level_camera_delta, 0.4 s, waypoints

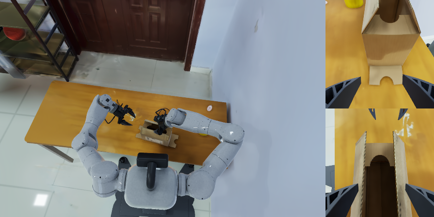R -10 1205 509, -48 87 14, 28 0 96, 68. L -192 1265 583, 67 71 -20, -29 0 -96, 71. Camera 1406, 2 88 48, 100 -2 0

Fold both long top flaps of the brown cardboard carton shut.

R500525499499500500462 L500500500500500500499
